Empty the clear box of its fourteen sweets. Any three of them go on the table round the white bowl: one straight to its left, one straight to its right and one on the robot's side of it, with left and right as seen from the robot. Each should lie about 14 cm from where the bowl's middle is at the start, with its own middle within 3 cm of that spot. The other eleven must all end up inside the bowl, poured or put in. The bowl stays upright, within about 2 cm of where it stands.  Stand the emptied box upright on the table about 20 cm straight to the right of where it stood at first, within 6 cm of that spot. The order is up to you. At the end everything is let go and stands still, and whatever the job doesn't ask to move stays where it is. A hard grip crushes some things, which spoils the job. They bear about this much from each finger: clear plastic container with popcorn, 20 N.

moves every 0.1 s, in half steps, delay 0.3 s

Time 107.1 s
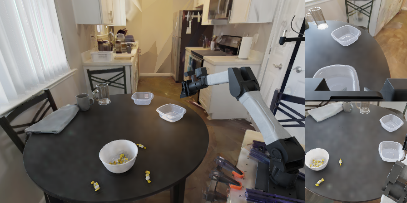C524 R551608509441548565576506565038

done
